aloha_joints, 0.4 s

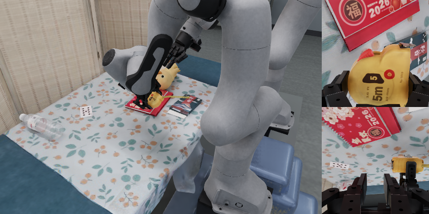R joints 6 -15 -4 -155 73 138 11, 435 -129 213, 29 67 -69, -92 39 -2, 22. L joints -26 10 11 -138 -52 129 -2, 412 31 110, -23 -55 -81, -23 -77 59, 64. Camera -90 843 775, 40 -70 -59, -87 -50 0
[-0.453, 0.172, 0.191, -2.410, -0.901, 2.245, -0.032, 0.75, 0.111, -0.263, -0.072, -2.714, 1.267, 2.407, 0.199, 0.26]

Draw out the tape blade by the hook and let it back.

[-0.557, 0.126, 0.138, -2.463, -0.797, 2.416, -0.244, 0.28, 0.022, -0.308, -0.153, -2.719, 1.109, 2.308, 0.217, 0.26]
